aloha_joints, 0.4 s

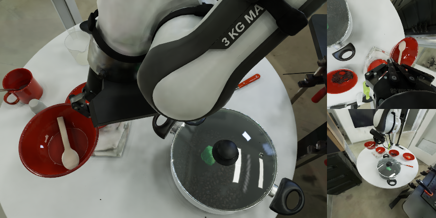R joints -2 43 9 -102 14 167 54, 740 100 207, 36 21 -91, 80 42 42, 2. Camera 580 302 667, 5 -46 -89, -100 -7 -2
[-0.028, 0.758, 0.165, -1.782, 0.243, 2.917, 0.938, 0.02]

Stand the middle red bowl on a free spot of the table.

[0.136, 0.731, 0.071, -1.821, 0.241, 2.960, 1.078, 0.00]
